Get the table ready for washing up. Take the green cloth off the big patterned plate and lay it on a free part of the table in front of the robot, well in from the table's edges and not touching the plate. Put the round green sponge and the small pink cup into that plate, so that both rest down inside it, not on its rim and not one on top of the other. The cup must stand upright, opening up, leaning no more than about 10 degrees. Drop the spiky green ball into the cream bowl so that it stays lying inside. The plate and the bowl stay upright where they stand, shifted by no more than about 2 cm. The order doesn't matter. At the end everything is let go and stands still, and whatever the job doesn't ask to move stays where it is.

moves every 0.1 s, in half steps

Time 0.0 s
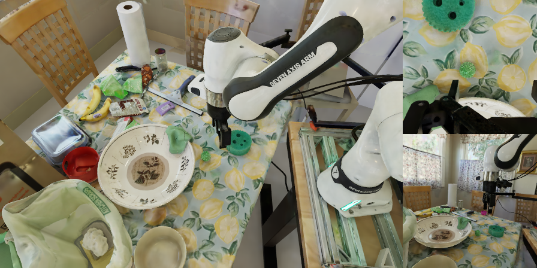C555 R514661355502600493519493402088e601524327

R494516504502502500478
R487530507502502502478
R475556512506506504481
R467574516508508505491
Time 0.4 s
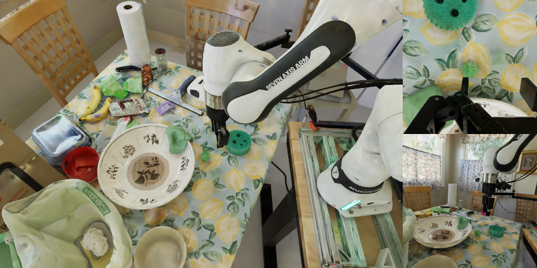C555 R512664356500600494519494402065e597525328

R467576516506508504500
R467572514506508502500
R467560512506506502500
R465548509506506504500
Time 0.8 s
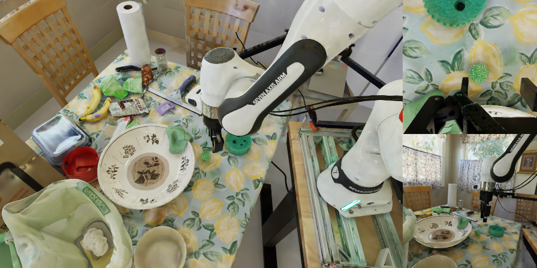C555 R509675358499600497516497401066e588527331

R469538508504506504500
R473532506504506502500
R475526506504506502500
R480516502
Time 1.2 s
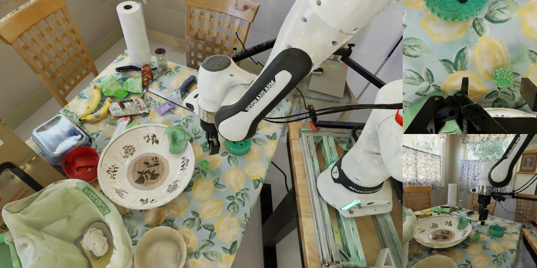C555 R507679359498600498515498401066e582529332

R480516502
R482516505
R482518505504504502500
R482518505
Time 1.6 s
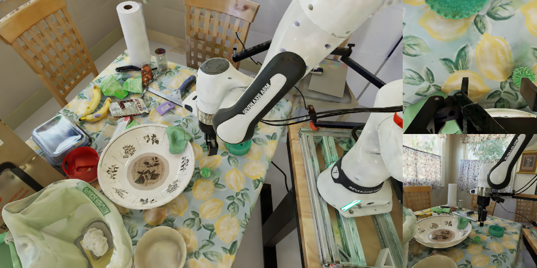C555 R506681359498600498514499401066e580530333

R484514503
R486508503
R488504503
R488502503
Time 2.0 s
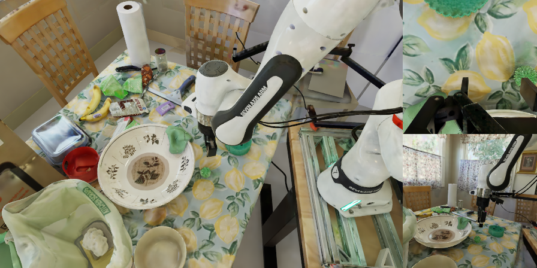C555 R506683359498600499513499401066e578531333

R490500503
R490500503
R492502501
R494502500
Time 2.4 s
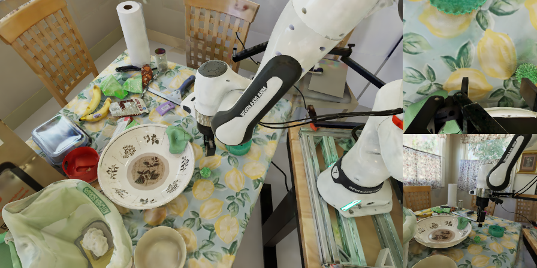C555 R504683360497600500513500401066e578531333

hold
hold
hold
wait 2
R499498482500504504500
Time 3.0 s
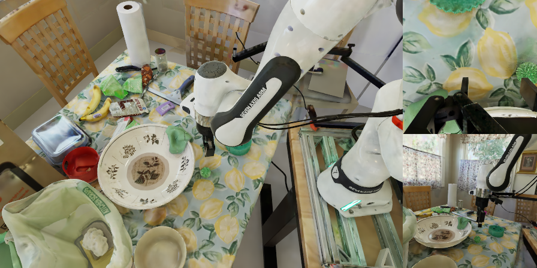C555 R504683360497600500512500401066e577531333

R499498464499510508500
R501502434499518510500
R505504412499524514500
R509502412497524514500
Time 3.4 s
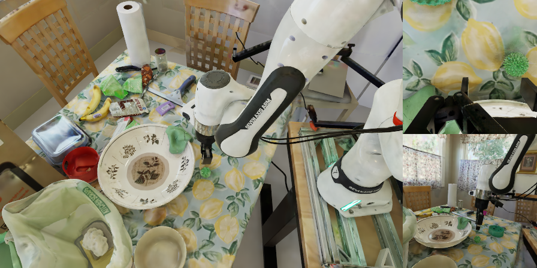C555 R502684353493600501506501400066e577531332

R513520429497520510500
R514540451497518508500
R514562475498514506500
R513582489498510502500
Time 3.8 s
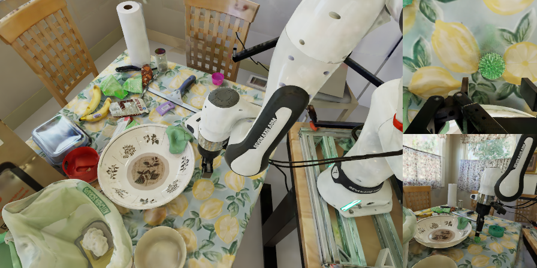C555 R502688343487599501498501400066e574532329

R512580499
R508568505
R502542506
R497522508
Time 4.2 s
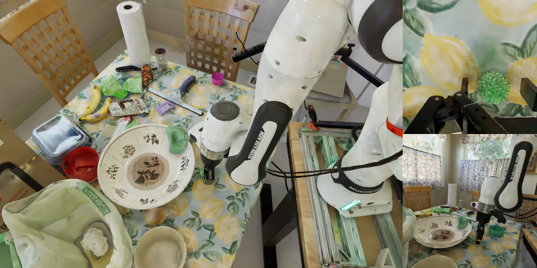C555 R504699342488599501496501400066e565538331

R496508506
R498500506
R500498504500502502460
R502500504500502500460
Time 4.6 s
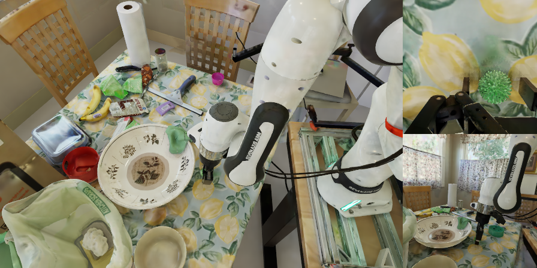C555 R503699343487599501495501400058e564539331

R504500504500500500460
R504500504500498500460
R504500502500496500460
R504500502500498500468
